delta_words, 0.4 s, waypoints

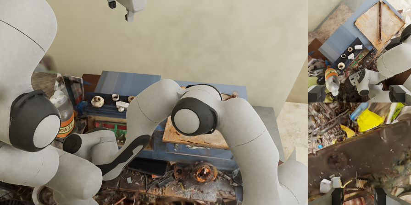R -251 1026 619, 7 96 28, -90 -6 44, 37. L -93 373 715, 0 100 0, 58 0 -81, 78. Camera 1090, 0 72 69, 100 0 0

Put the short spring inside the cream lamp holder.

R left 5 down 40 away 15 tipaway 1 cw 2 open 3 L right 0 tipaway 0 open 1
